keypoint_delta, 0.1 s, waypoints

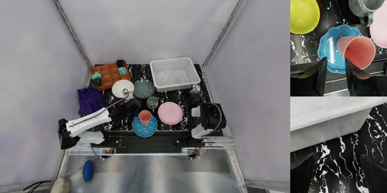R 352 892 560, 12 27 96, 99 8 -15, 84. L -72 789 340, 22 80 56, 96 -27 0, 30. Camera 971, 0 86 51, 100 0 0

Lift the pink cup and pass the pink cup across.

R500500500 L502491497499502497508501497
